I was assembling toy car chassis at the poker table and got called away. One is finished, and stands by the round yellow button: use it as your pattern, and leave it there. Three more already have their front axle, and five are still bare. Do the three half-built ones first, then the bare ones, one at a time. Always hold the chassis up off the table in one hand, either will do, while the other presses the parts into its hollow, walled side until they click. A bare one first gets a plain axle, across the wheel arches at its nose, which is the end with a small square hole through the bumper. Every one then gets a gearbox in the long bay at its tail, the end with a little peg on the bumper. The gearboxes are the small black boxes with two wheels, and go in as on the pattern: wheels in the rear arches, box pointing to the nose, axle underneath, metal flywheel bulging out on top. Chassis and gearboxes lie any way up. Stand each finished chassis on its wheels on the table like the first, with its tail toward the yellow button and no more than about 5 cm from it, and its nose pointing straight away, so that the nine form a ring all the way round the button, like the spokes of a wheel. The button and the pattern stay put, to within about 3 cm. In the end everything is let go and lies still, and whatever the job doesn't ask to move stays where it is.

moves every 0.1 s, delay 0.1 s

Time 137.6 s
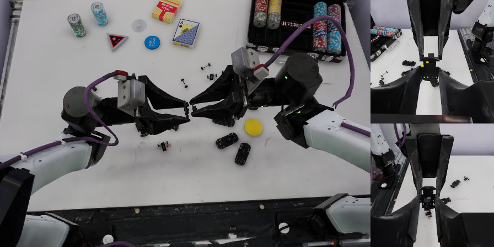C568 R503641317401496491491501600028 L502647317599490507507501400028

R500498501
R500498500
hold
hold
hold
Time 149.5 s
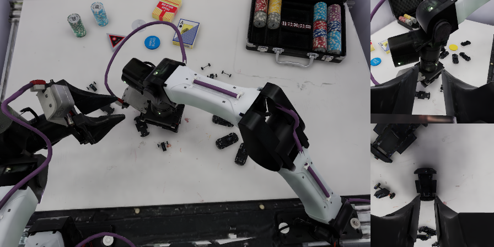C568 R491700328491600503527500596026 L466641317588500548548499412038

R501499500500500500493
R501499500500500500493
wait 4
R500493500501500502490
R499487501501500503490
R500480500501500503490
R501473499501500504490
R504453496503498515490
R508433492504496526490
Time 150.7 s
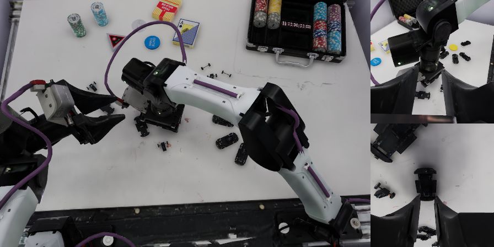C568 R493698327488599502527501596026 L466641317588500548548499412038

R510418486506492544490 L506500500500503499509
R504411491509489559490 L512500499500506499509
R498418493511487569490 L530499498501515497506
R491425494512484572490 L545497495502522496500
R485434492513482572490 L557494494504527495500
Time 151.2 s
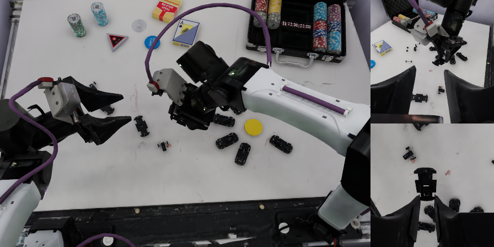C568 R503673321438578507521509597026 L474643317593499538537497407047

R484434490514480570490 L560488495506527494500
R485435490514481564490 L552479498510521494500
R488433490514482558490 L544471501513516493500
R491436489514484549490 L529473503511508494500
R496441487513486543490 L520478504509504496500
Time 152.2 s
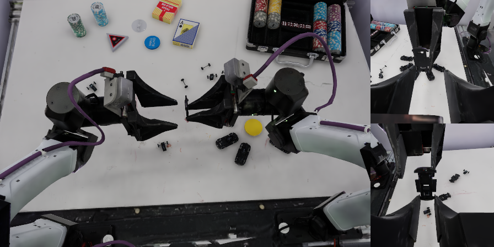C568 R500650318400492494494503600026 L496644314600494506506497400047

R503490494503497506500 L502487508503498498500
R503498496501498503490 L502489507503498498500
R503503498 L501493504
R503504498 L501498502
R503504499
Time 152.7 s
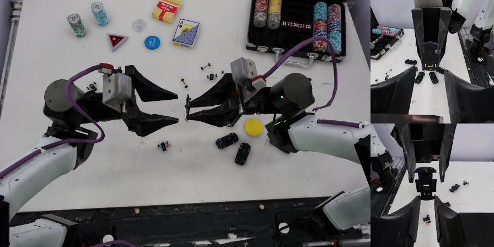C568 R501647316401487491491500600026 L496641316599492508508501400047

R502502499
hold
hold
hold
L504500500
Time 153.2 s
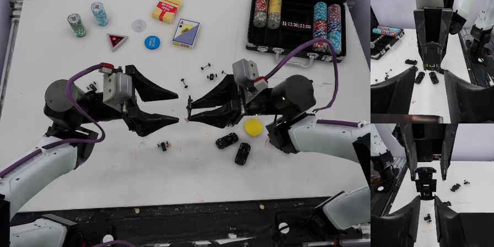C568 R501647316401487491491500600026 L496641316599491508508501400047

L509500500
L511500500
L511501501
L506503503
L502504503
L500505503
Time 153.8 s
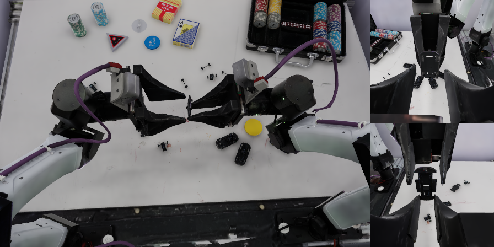C568 R501647316401487491491500600026 L500640316599490507507501400047

L499504502
L499504502
L499504501
L499504501
L499503501
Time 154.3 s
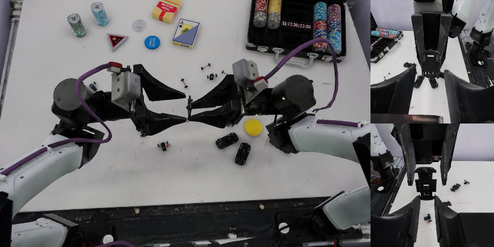C568 R501647316401487491491500600026 L500641316599491508508500400047

L503502501
L506501500
L509500501
L510500500
L509500501
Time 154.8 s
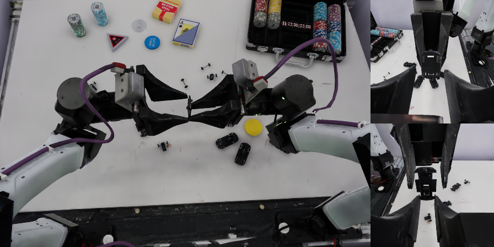C568 R501647316401487491491500600026 L502641316599492508508500400047

L506500501
L504500501
L502499501
hold
L501499500
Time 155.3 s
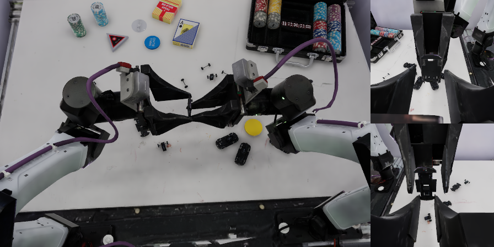C568 R501647316401487491491500600026 L503642317599492509509500400047

L501499499
hold
L501498499
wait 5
L500500500500500500460
L500500500500500500460
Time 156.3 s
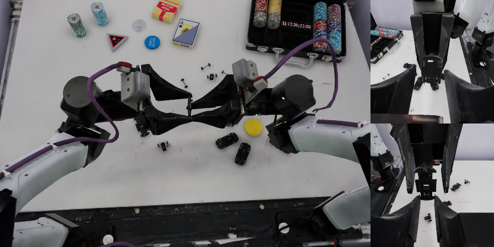C568 R501647316401487491491500600026 L504641317599492508508500400035

L500500500500500500466
L500500500500500500473
L500500500500500500473
L500500500500500500473
L500500500
hold
L499500500
L499500501
R500500499500500500514
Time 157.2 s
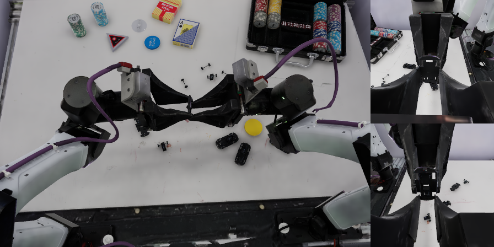C568 R501647316401487492492500600027 L504641317599492508508500400028

R500500499500500500510 L500500500
R500500499500500500508
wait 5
R508500502
R515501503500501499500
R523506512497505494510
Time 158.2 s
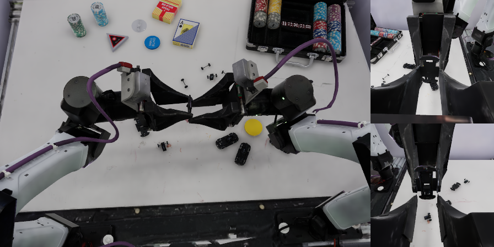C568 R503648317401488492492501600036 L504641317599492508508500400028

R527510520495508489510
R524515529492512482507
R520523536489515477500
R514535551483522468500
R514548564477529460500
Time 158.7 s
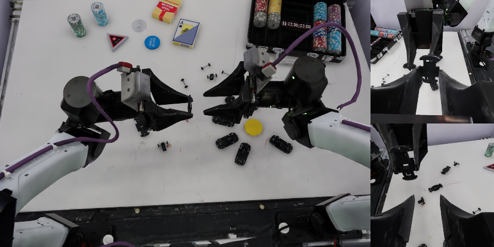C568 R510652328400506507508510599045 L504641317599492508508500400028

R515562573472536452500
R517574578468539446500
R518584575466540443500
R521584569466540442500
R523574559470537447500
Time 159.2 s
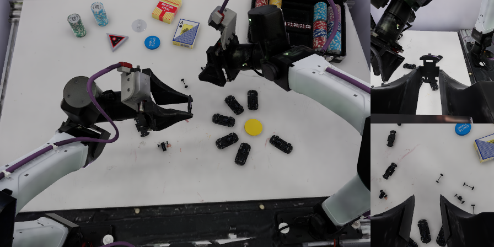C568 R510673361431564534557520579045 L504641317599492508508500400028

R523562550474534452500
R523549532480527463500
R520538520484521471500
R516527505489514481500
R510517501493509488500
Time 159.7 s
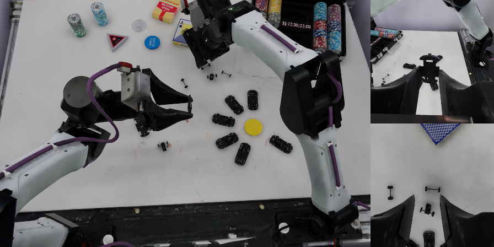C568 R514693379476592531583504555045 L504641317599492508508500400028

R505513497496505493500
R500510500498502496500
R497510503
R495510504
R495507504
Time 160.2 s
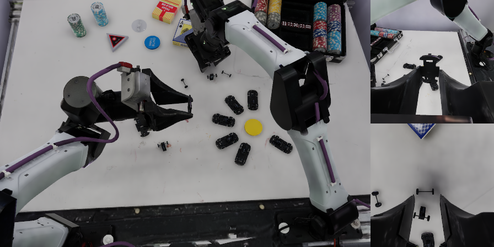C568 R516699377483595527585501552045 L504641317599492508508500400028

R495503505
R494500505
R494499505
R494499505
R495499504
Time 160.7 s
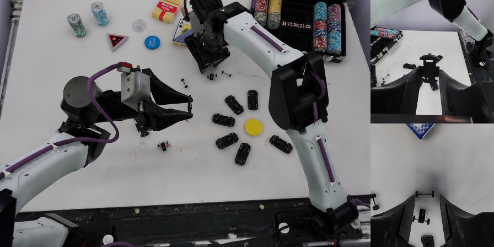C568 R516699378483595527585501552045 L504641317599492508508500400028

R497500502
hold
hold
hold
hold
R500500501501501500460 L494499500
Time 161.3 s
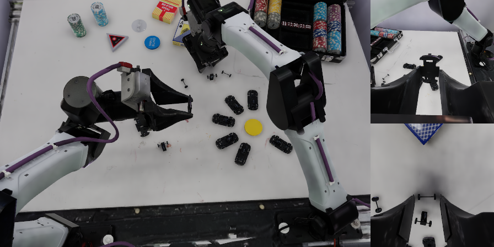C568 R515699378483594528586500552045 L504641317599492508508500400028

R500500501501500500460 L489498499500500498490
R500500501501500500468 L490497498500500495490
R500500500500500500474 L492496498500500492490
R500500499500500500474 L496499496499501492490
R501500499500500500474 L498502495498501494490
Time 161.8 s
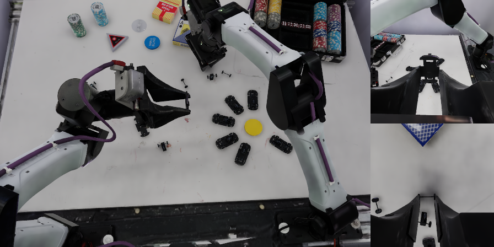C568 R515699379483594529586500551027 L503640318599487508508501400028

R500494500501500501490 L497500495499500496490
R500488501502500501490 L496500494500500497490
R501481497 L496503495
R503475494502499502490 L497506496
R504458480505495508490 L497508497497499500490
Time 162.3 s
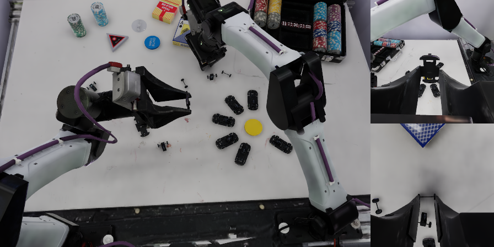C568 R515699379483594529586500551027 L502638317598482506507503400028

R505441467509490514490 L497507498497499500490
R502422450516480527490 L498504499
R492406450525472540490
R484404446532465550490 L499500502
R480408448535461554490 L499500502
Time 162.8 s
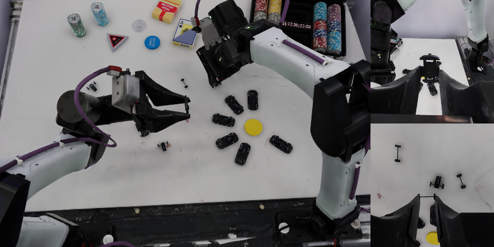C568 R520681355455584531574515566028 L502640316598483507507501400028

R477417443536458556490 L499500502
R474422436536455556490
R474426435535455554490
R476426435535457551490
R479432445531463543490
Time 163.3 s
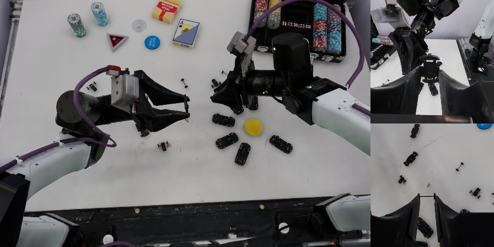C568 R515661332407529521528522594027 L502640316598482508508501400028

R484440451527469536490
R488449459522475528490
R490460465518480521490
R490475473513486514490
R489484479509490509490
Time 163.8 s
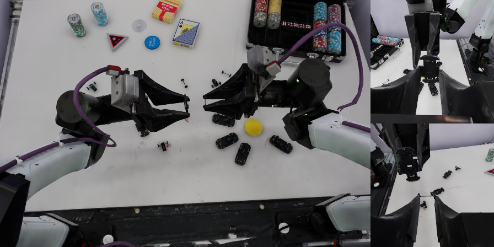C568 R509646321400493498497505600027 L502640316598482508508501400028

R488491486506494505490
R488497490503496502490
R489501494
R490501498
R493501503
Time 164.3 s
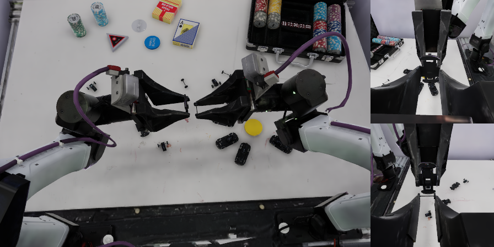C568 R505644316401489490490501599027 L502640316598482508508501400028

R496501505
R498500506
R498499505
R498499505
R498499505
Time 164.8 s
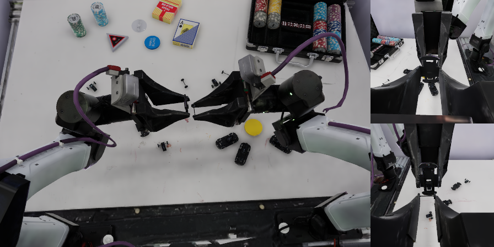C568 R504644316401489491491501600028 L502640316598482508508501400028

R499499504
R499499503
hold
hold
hold
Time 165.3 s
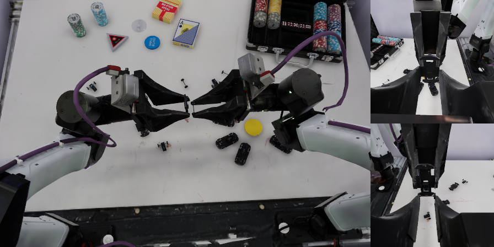C568 R504644317401489492492500600028 L502640316598482508508501400028

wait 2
R498501498
R496502498
R494502498
R493502499
R493501500
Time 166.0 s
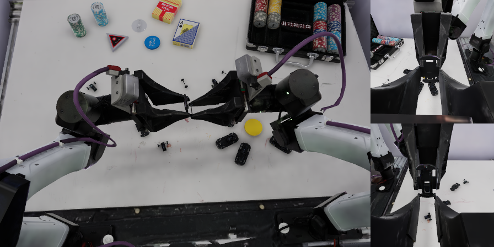C568 R502644316401489491491500600028 L502640316598482508508501400028

R492500500
R492500500
R491500499
R494500499
R496500499
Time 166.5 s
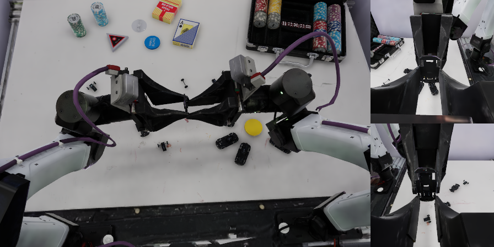C568 R500645317401489492492500600028 L501640317598483509509500400028

R497500499 L502500499
R498499498 L502499499
R498499498
R498499498
R498499498
R498499498
R498499498500500500514
R498499498500500500511
R498499498500500500510
hold
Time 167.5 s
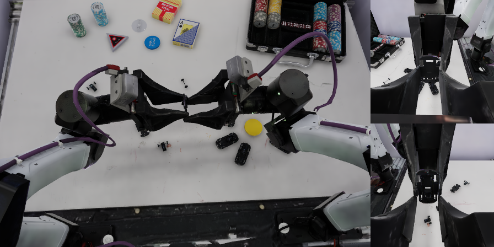C568 R498645315401490491491501600038 L501640317598483509509500400029

R504499503
R503499502
R503499502
R503499501
R510499501 L493500500
R517499501500501500500 L485500500500499500490
R519505500496505495500 L464501502499492502490
R519511496492508490500 L445502503498485504490
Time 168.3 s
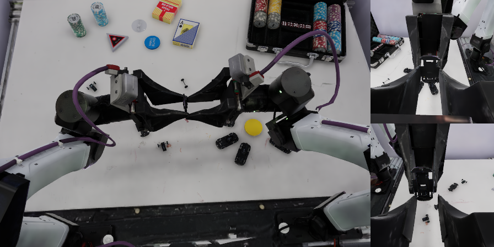C568 R501645319401490495495501600038 L499641318598483511511499401029

R509526493484516480500 L425500504497475507490
R500541496478525472500 L417498506496469509490
R489562500470533463521 L413505510493463511490
R483573502466538458521 L412517513488461511490
R483576508465543454515 L417527515484461510490
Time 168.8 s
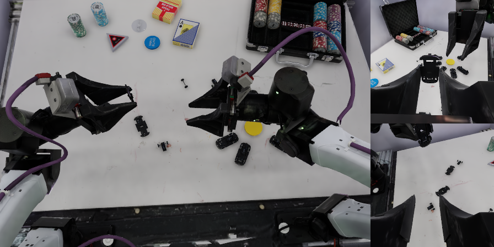C568 R498651315403518518521518596058 L467634320586489551551504414029

R487577511466546452500 L420531516482461509490
R489580511466548451500 L433525513485467508490
R492579508467549452500 L443515511489472508490
R495574504469547455500 L459507507494480507490
R498567499472545458500 L471503505497486506490
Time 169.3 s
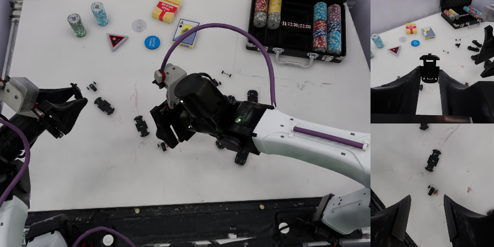C568 R484675319445574538573520566058 L442642325557506582582496443029

R504559495477538465500 L483499502499492504490
R509552491481532470500 L490495501502496504490
R516540488487522479500 L494491500503498504490
R517528489492515486500 L495489500504499503490
R514520491496509492500 L496488500505499503490
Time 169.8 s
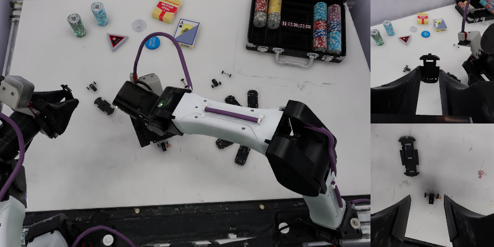C568 R482694319485593533594503535058 L438645325551512585586494449029

R507517494498505495500 L496487500505500503490
R503519496498503496500 L497488500505500503490
R502521496498502496500 L499491500504501502490
R501518496499502497500 L501497500
R500511497
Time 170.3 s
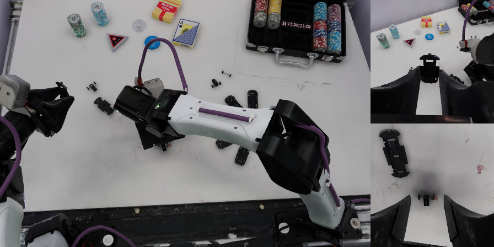C568 R484697318489594532595500532058 L437642325549509586587498451029

R500507497
R500507497
R500507497
R501507496
R501507496
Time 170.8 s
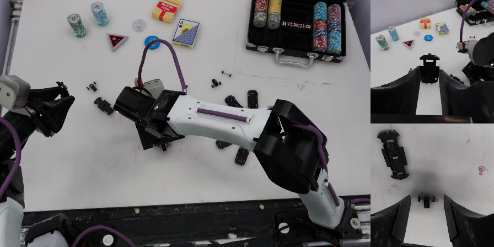C568 R483698319489594532595500531058 L437641325551508586586499449029

R502507496 L500502500
R503507497 L500502500
R504505498 L500502499
R504504499 L500502499
R502502499 L500502499
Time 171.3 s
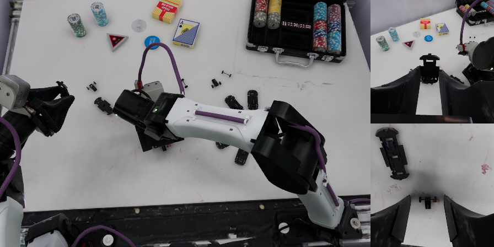C568 R483699318490594532595500530058 L437641325551508586586500449029

L500502499
L500503499
L500502499
L500502499
L500502499
L501502499
L501502499
L501502499
L501503500
L501503500
L501503500
L501503500
L501502500
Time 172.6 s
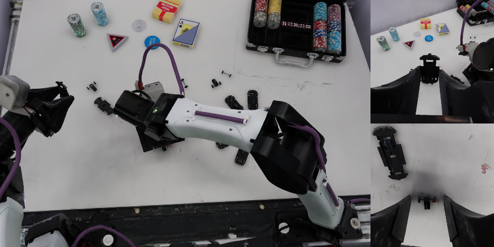C568 R484699318490594532595499530058 L437641325551508586586500449029

hold
hold
hold
hold
R501500500500500500460
R501500500500500500460
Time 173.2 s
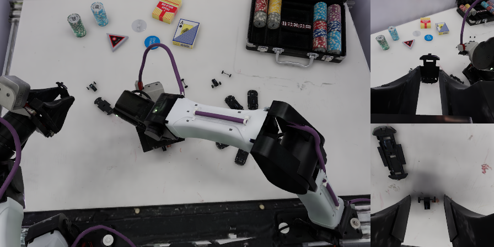C568 R484699318490594532595499530038 L437641325551509586586499449029

R501500500500500500460
R500500500500500500473
R501500500500500500473
R500500500500500500473
hold
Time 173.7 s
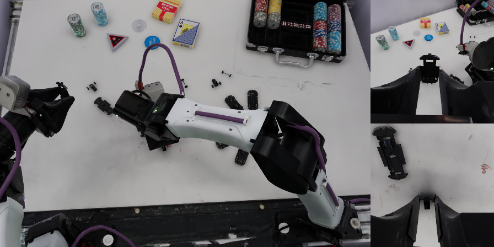C568 R484699318490594532595499530028 L438642325551509585586499449029

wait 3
R499493501500500502490
R498487501501500503490
R498480501501500503490 L507500499500503500490
R499474501502499503490 L515499498501506499490
R504454502506493509490 L536499495502515497490
R510434502510487516490 L553498492504522495490
R518414503519476528490 L572496489506531493490
R517399506526467539490 L583491486508536491490
R515398511531460546490 L588488485510539490490
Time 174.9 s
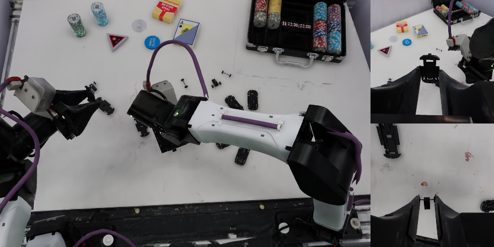C568 R494686314474589537589508545028 L458644323573505568568494427029

R509402514534456549490 L589484484512539489490
R504409512535453549490 L582480484514537489490
R504413506537451548490 L576477484515534488490
R504412500539449548490 L562470487517529488490
R506408493541447549490 L553464490518525488490
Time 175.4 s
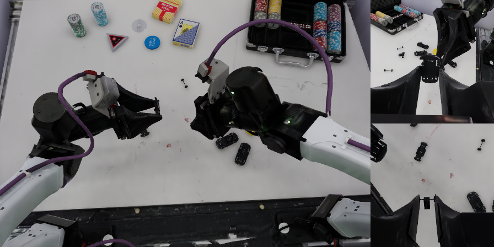C568 R506661320421549536553528580028 L491649318596496527526487404029

R503411487540450545490 L536463493517518490490
R503417482539453541490 L524467493515513491490
R498432477533460531490 L512473495511508494490
R497448476527467523490 L506478497509505495490
R495463478520477515490 L503482499507503497490
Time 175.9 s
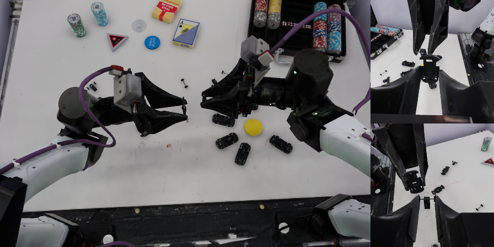C568 R507639321400498503503511599028 L501644317599487510510496401029

R494472482515484511490 L502485499506502497490
R492481486511490507490 L502487500505502498490
R489487490508494504490 L502487500505502498490
R488490491506495502490 L502489500504501498490
R488491493505497502490 L501493500
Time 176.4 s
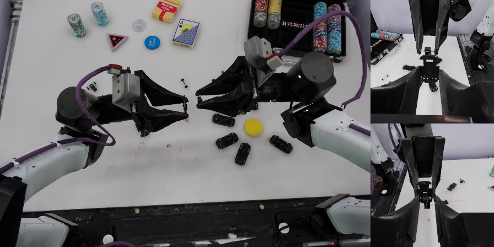C568 R505636317401492493493504600028 L501641317599485508508500400029

R493491498504499502490 L501497499
R495491501504500502490
R498490502505500502490
R498490502505499502490
R498490501505499502490
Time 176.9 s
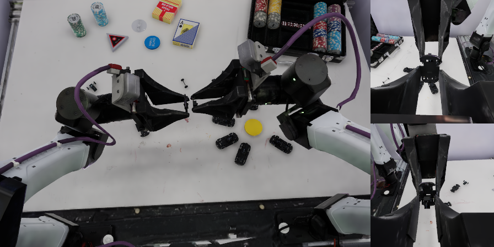C568 R503636316401492493492505600028 L502640316599485508508500400029

R498490501505499502490
R498489501505499502490
R499489500505499502490
R499491500504499501490
R500496499
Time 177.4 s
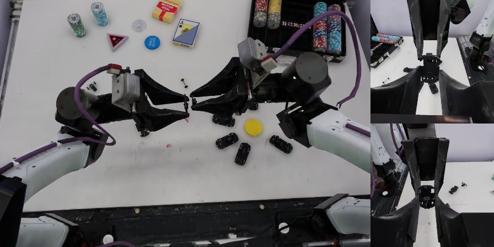C568 R503634317401491493492501600028 L502640316599485508508500400029

R500499498
R500500498
R500501498
R501501498
hold
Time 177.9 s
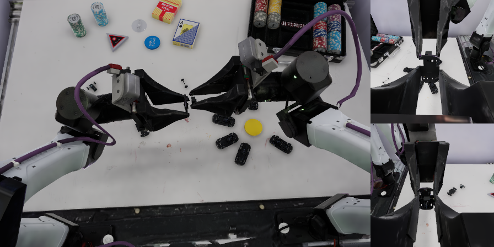C568 R503633317401491492492500600028 L502640316599485508508500400029

hold
hold
hold
hold
hold
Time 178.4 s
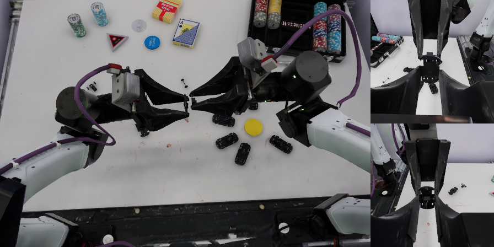C568 R503634317401491491491501600028 L502640316598485508508500400029

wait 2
R498499499501500501490
R496500498502500501490
R494500498
R492500499
R490500501
R488500501
R487501500
